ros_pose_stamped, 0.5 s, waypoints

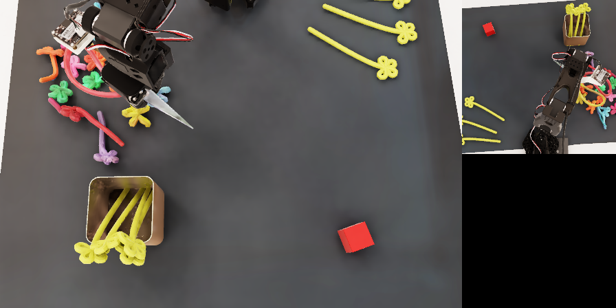R 194 -101 65, -2 0 -100, -81 58 1, 16. Camera 385 14 561, -24 -1 -97, -4 100 0
pose: {position: {x: 0.1939, y: -0.1011, z: 0.0655}, orientation: {x: 0.457, y: -0.889, z: -0.004, w: 0.007}}
gripper: {position: 0.0162}

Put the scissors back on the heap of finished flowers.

pose: {position: {x: 0.1781, y: -0.1565, z: 0.0637}, orientation: {x: 0.441, y: -0.897, z: -0.012, w: 0.007}}
gripper: {position: 0.0000}
